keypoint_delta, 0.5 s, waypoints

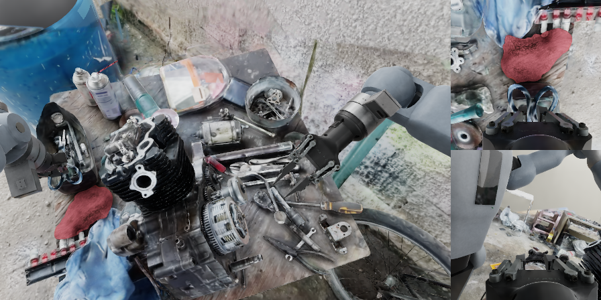R 109 569 237, -75 24 -62, -66 -33 67, 30. L -414 735 348, -10 96 25, -93 0 -37, 17. Camera 901, 0 87 49, 100 0 0

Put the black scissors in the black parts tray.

R500500500503502497497499503 L470533567507495517477495508
